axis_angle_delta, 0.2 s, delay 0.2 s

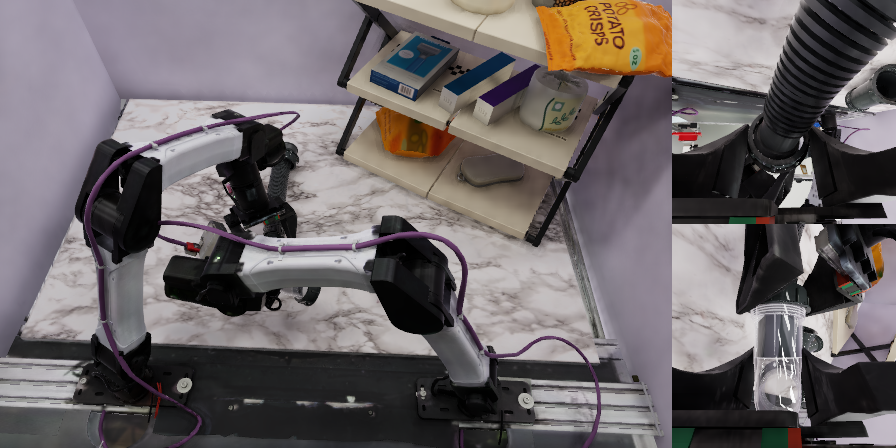R 182 41 129, 76 -10 -65, 53 -47 70, 50. L 227 68 107, -37 -25 -90, 51 -86 3, 67. Camera -261 -67 871, 59 2 -81, 4 -100 0

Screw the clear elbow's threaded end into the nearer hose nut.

right position: 1.2 1.1 -0.5; rotation: 0.96 -0.15 0.22 1.8; gripper: 0.9
left position: -0.2 0.0 0.1; rotation: -0.37 0.88 -0.30 0.6; gripper: 2.6
